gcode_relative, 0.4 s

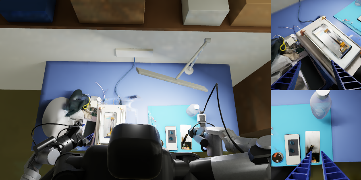R 205 -372 162, 34 0 -94, 0 -100 0, 24. L 198 240 179, 55 -51 -66, -65 -76 5, 73. Camera 50 -23 1340, 32 0 -95, 2 -100 0

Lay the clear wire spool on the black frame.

T1 G91 G1 X0.3 Y0.3 Z0.0 A0.0 B0.0 C0.0 S24.1
T2 G91 G1 X5.5 Y-47.4 Z-7.5 A-0.5 B0.0 C-10.3 S72.3
